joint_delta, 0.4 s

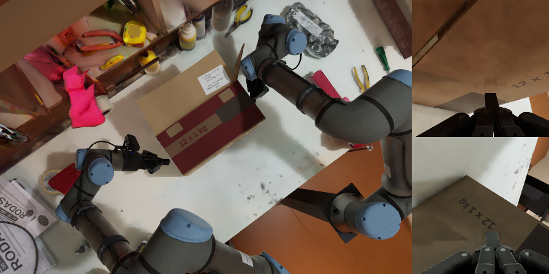R joints -89 -136 -79 -98 128 91, 553 -218 145, -56 61 -56, -71 1 71, 0. L joints -70 -138 -78 -110 61 106, 559 186 140, -51 -70 -50, -71 1 71, 0. Camera 430 92 1373, 10 -7 -99, -59 -81 0

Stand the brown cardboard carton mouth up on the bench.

R504499498505502503501 L496499498503497498501
